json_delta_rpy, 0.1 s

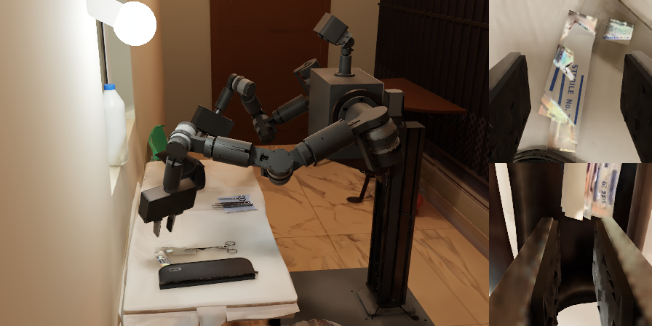R 489 -280 144, 47 17 -86, -81 -30 -50, 11. L 613 333 107, 18 -33 -93, -84 -54 3, 35. Camera 526 1775 833, -10 -93 -34, -99 10 0

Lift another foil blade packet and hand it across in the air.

{"right": {"grip": 0.12}, "left": {"position": {"x": -0.2, "y": 1.2, "z": 0.1}, "rotation": {"roll": 0.0, "pitch": -0.2, "yaw": -0.1}, "grip": 0.40}}
